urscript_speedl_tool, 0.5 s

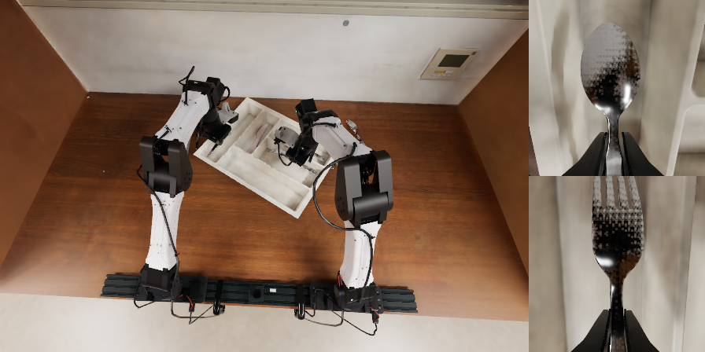R 99 758 454, -23 97 11, 55 3 83, 9. L -164 753 523, 4 100 1, 83 -3 -56, 10. Camera 819, 0 89 45, 100 0 0

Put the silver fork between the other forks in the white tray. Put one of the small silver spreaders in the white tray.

speedl(in_tool([-0.001, 0.000, 0.001, 0.00, 0.00, 0.00]), a=5) # right
rq_move(255) # right
speedl(in_tool([-0.001, 0.000, 0.003, -0.01, 0.00, 0.01]), a=5) # left
rq_move(255) # left
